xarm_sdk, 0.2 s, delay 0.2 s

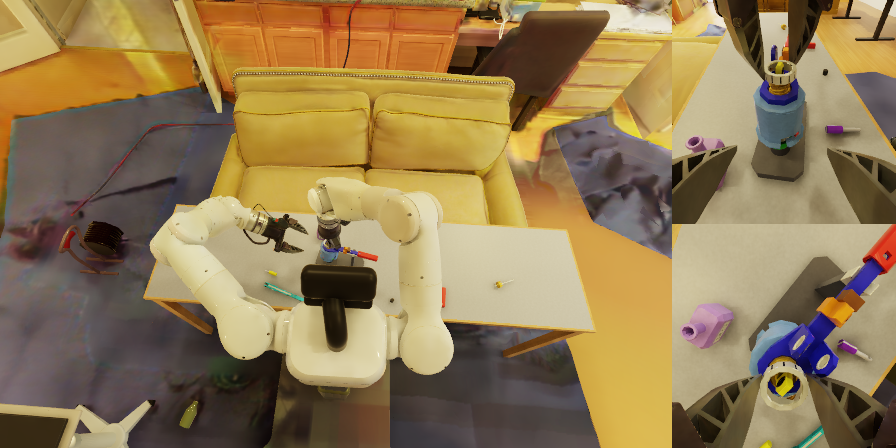R 384 53 379, -1 0 -100, -89 -46 1, 33. L 389 149 357, -9 -84 -53, -99 11 0, 70. Camera -164 -8 1500, 49 3 -87, 6 -100 0
right.set_servo_cartesian([383.9, 53.3, 379.3, 179.7, 0.2, -62.5])
right.set_gripper_position(328)
left.set_servo_cartesian([388.8, 148.9, 356.8, -180.0, -57.9, -96.1])
left.set_gripper_position(693)

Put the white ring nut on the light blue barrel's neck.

right.set_servo_cartesian([385.9, 52.5, 373.2, 179.9, 0.2, -62.7])
right.set_gripper_position(0)
left.set_servo_cartesian([388.8, 149.0, 356.8, -180.0, -57.9, -96.2])
